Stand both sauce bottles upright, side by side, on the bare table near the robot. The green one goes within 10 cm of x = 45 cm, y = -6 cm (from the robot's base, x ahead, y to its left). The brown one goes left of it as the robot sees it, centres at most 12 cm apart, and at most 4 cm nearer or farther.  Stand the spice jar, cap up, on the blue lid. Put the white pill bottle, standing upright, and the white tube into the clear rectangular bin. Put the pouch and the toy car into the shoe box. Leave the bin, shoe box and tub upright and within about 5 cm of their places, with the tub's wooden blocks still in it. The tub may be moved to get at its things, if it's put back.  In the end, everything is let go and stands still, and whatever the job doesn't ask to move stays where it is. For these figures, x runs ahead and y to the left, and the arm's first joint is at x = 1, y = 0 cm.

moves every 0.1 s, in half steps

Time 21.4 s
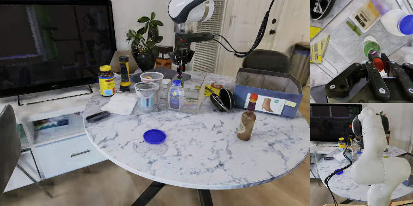C528 R530577477500600500413500451023e591483376

R501504503
R502504501
R503504499
R503504499
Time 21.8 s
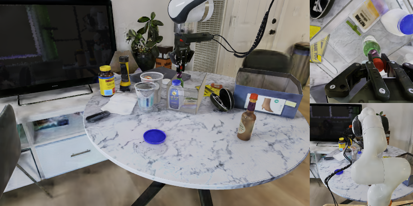C528 R529577477500600500413500451023e591483376

R503504499
R503504499
R503504499
R504504498
